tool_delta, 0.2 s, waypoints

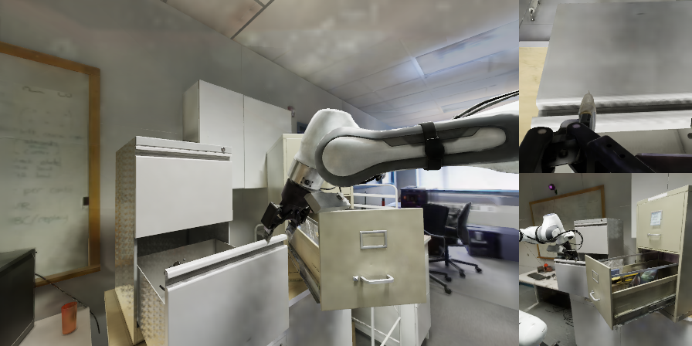R 43 173 543, -36 88 31, -75 -8 -66, 84. Camera 538, 0 -3 100, 100 2 0

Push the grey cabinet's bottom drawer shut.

R531500578501490489499
